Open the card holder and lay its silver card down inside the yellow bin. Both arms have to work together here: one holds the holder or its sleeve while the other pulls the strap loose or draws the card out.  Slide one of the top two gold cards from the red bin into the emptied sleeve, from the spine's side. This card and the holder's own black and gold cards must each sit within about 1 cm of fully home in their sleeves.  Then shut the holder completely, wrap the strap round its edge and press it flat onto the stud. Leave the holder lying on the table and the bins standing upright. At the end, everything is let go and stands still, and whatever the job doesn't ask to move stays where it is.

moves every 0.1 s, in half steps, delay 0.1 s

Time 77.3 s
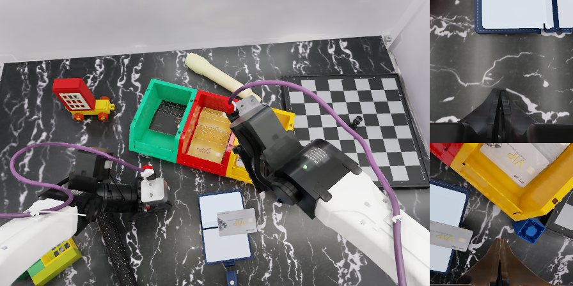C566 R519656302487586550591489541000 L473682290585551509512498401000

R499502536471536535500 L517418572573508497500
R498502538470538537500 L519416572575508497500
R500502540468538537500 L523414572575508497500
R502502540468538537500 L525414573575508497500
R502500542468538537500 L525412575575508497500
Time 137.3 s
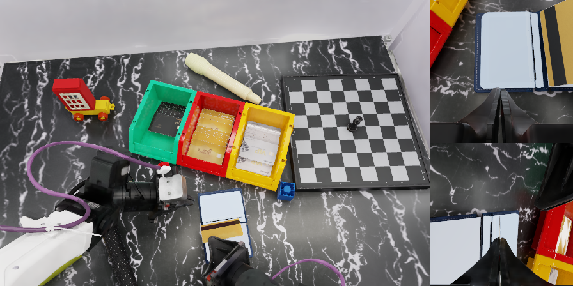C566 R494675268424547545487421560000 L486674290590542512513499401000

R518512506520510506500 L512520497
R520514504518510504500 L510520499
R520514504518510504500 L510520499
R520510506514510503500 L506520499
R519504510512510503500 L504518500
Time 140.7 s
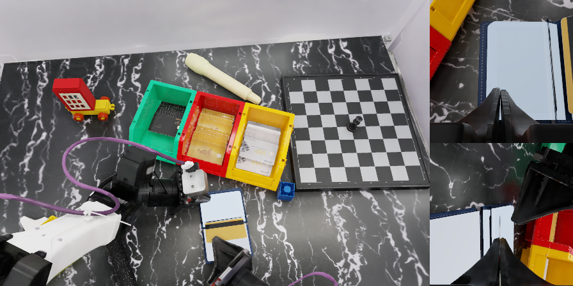C566 R496678269425538554493414550000 L495682294589543512515496401000

L505492514
L505492513
L503494508
L502496504
hold
hold
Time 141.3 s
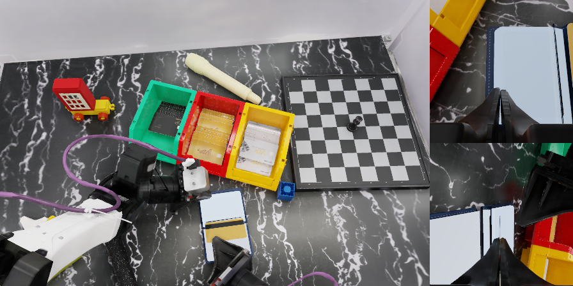C566 R496678269425538554493414550000 L495681296590543512515497401000

hold
L500500502
L499500506
L499500506
L498500504
L496508500496502502500
L496514496
L494518495494502503500
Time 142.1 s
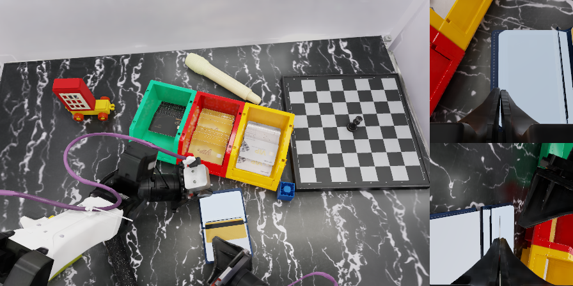C566 R496678269425538554493414550000 L496681297590542513515498401000

L493522489492502503500
L493520489494500503500
L493520489494500503500
L493524489492502503500
L491526489492502503500
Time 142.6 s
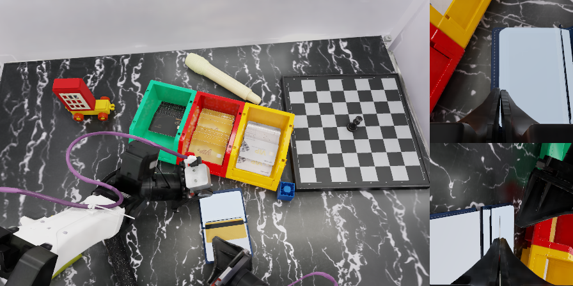C566 R496678269425538554493414550000 L496682297590543512515497401000

L491526489492500503500
L489526487491500505500
L489526485491500505500
L489526485491500505500
L489526485491500505500
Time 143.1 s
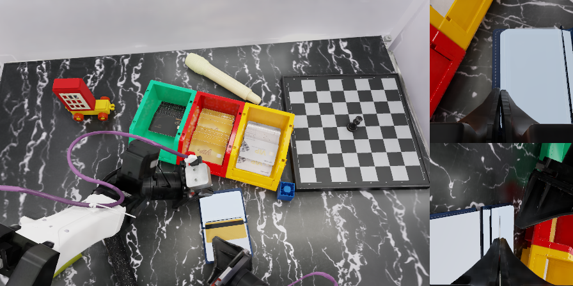C566 R496678269425538554493414550000 L496683298590542512514497401000

L489526485491500505500
L489524485491500505500
L489524485491500505500
L491522485491500505500
L492522483491500505500
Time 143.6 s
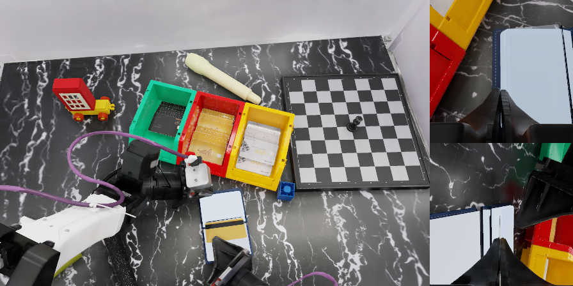C566 R496678269425538554493414550000 L496683298590543512514497401000

L492522483491500505500
L493518485492500503500
L493518487492500503500
L493516487492500503500
L495514487492500503500
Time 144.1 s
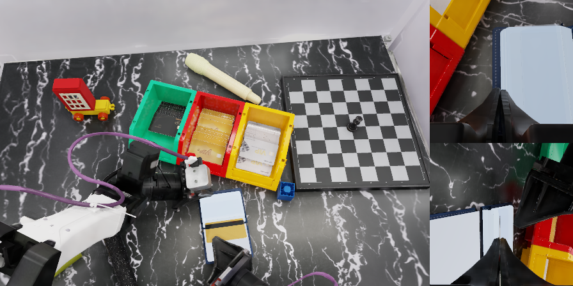C566 R496678269425538554493414550000 L496683297590543511514498401000

L495514489492498503500
L495514489492498503500
L495514489492498503500
L495514489492500503500
L495514489492498503500
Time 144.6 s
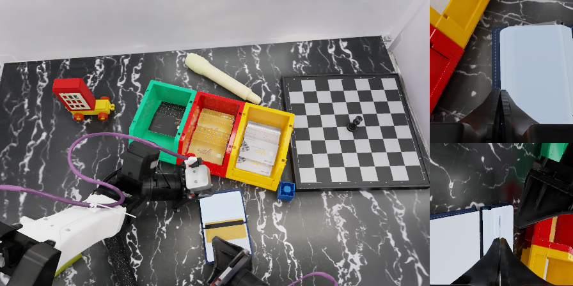C566 R496678269425538554493414550000 L496683297590543511514498401000

L495514489492498503500
L495514489492498503500
L495512489492498503500
L495512489492498503500
L495512489492498503500
R500506500504498500500 L495512489492498503500
R500510502508496501500 L495512489492498503500
R500516502510496501500 L495512489492498503500
R502516502512494501500 L495512489492498503500
R506506503512496501500 L493512491492498503500
R508500501510496503500 L493512491492498503500
R505496507508498503500 L495512489492498503500
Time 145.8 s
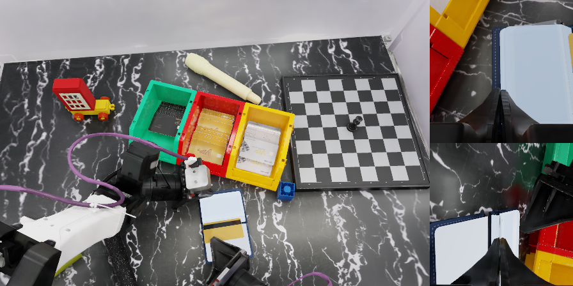C566 R495682269424537553491412547000 L496683297590542511514498401000

R507498513 L495512489492498503500
R508506519 L495512489492500503500
R508506525 L495512489492498503500
R506506527 L495512489492498503500
R501506528506500499500 L495512489492498503500
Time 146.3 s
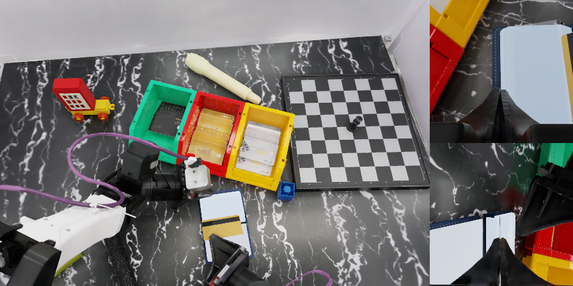C566 R494681271423534553492412546000 L496683297590542511514498401000

R499508528508498499500 L495512489492498503500
R497508530508498499500 L495512489492498503500
R497508528508498499500 L495512489492498503500
R500508524508498499500 L495512489492498503500
R500506516506498499500 L495512489492498503500
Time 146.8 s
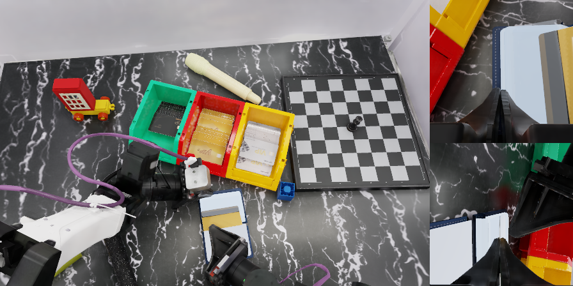C566 R494682276422531554493410543000 L496683297590542511514498401000

R500506516506500497500 L495512491492498503500
R500506516506500497500 L495512491492498503500
R500508522506500499500 L495512491492498503500
R502508522508500499500 L495512489492498503500
R504506518506500499500 L495512489492498503500
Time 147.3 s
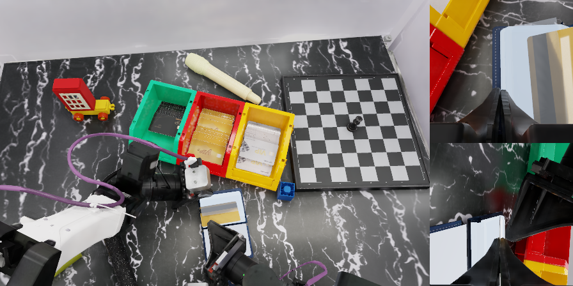C566 R493683278422529555494408539000 L496683297590542511514498401000

R505506513 L495512489492498503500
R505506509 L495512489492498503500
R505504509 L495512491492498503500
R505504509 L495512491492498503500
R505504509 L495512491492498503500
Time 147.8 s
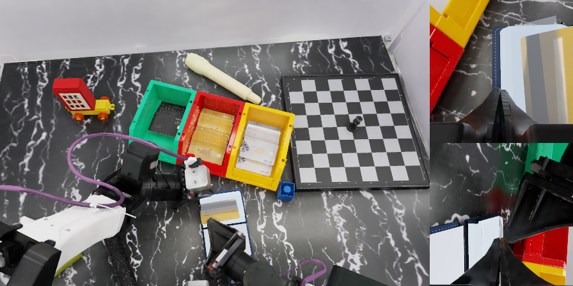C566 R493683279421528555494408538000 L496683297590542511514498401000

R505504507 L495512489492498503500
R503504506 L495512489492498503500
R504506504 L495512489492498503500
R504504502 L495512489492498503500
R504504502 L495512491492498503500
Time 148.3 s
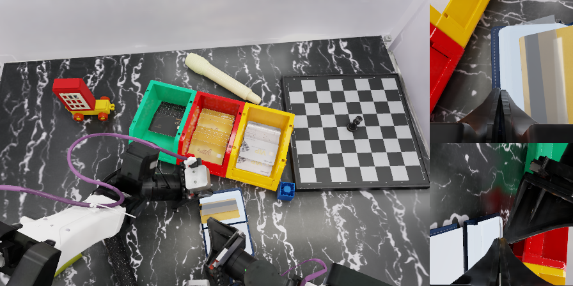C566 R493683280421528555494408538000 L496683297590542512514498401000

R504504502 L495512491492498503500
R504504502 L495512489492498503500
R502504502 L495512489492498503500
R502504502 L495512489492498503500
R504504502 L495512491492498503500
R502504502 L495512491492498503500
R502504502 L495512491492498503500
R502504502 L495512489492498503500
R502504504 L495512489492498503500
R501504508 L495512489492498503500
R501504510 L495512489492498503500
R501502512 L495512489492498503500
R501502512 L495512489492498503500
R501502512 L495512489492498503500
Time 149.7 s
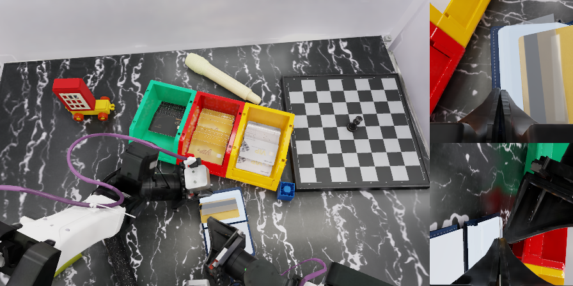C566 R493683280421528554493407537000 L496683298590542512514498401000

R501502510 L495512489492498503500
R501502510 L495514489492498503500
R501502508 L495514487492500503500
R501502508 L495512487490500503500
R501502508 L495512487490500503500
R501502508 L495512487490500503500
R501502508 L495512487490500503500
R501502508 L497512488490500503500
R501502508 L497512488490500503500
R501502508 L497512488490500503500
R501502508 L495512487490500503500
R504502502 L495512487490500503500
R504500496 L495512487490500503500
R505500490 L497512488490500503500
R507500485498500500500 L497512488490500503500
R507500485 L497512488490500503500
R510500481 L495512487490500503500
R514500477 L495512487490500503500
R518500476 L495512487490500503500
R524500476 L497512488490500503500
R524500478 L497512488490500503500
R524500478 L497512488490500503500
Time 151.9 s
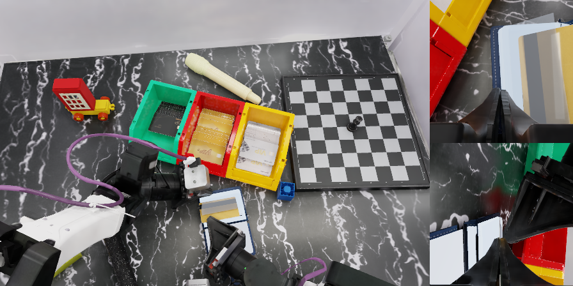C566 R493683280421528554492407537000 L496683298590542512514499401000

R520500480 L495512487490500503500
R518500482 L495512487490500503500
R518500482 L495512487490500503500
R518500482 L497512488490500503500
R514500483 L497512488490500503500
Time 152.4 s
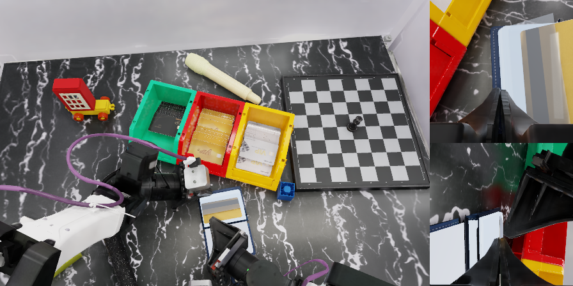C566 R495683280422528555492407536000 L496683298590542512514499401000

R501500484 L497512488492500503500
R493500487496496504500 L495512487492500503500
R491500491496496504500 L495512487490500503500
R493500491496496504500 L495512487490500503500
R493500493498496504500 L495512487490500503500
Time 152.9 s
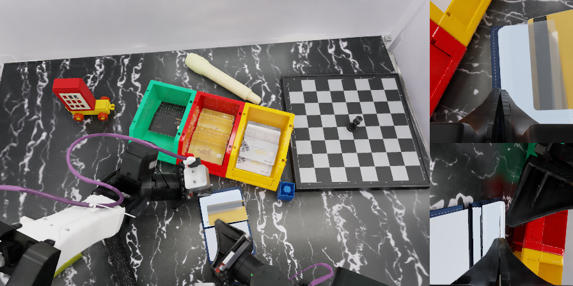C566 R497683279423529557492407536000 L496683298590542512514499401000

R493500493 L497512488492500503500
R494500495 L497512488492500503500
R494500495 L497512488492500503500
R496500498 L495512487492500503500
R496500498 L495512487492498503500
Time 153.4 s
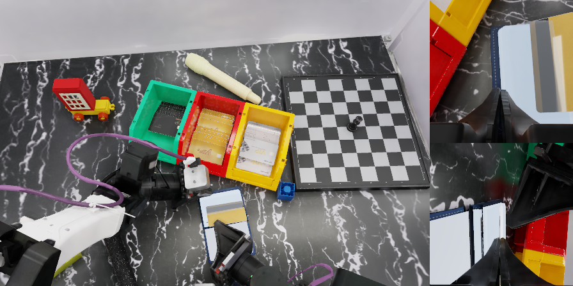C566 R497683278423529556493408537000 L496683298590542512514499401000

L495512487492498503500
L495512487492498503500
L497512490492500503500
L497512490492500503500
L497512488489498505500
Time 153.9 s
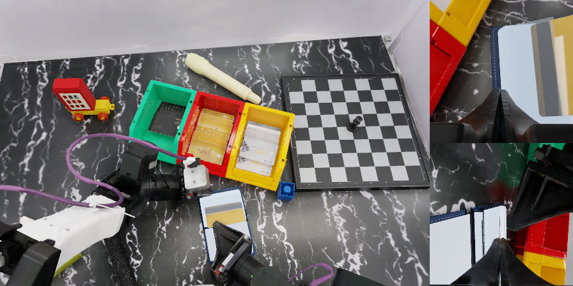C566 R496683278422529555493408538000 L495683298590542512514499401000

L495512489489498505500
R499500508 L495512489489498505500
R499500512 L495512487489500505500
R500500518 L495512487489498505500
R498500522 L497512490489498505500
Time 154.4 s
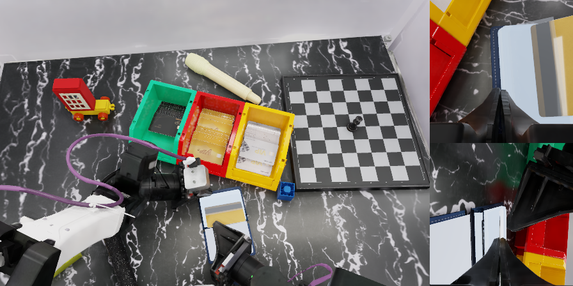C566 R496683278421528555493408537000 L495683298590542512514499401000

R496500522 L495512489489498505500
R496500526500498498500 L497512490489498505500
R495500530 L495512489489498505500
R495500532 L495512489489498505500
R495502528 L497512488490500503500
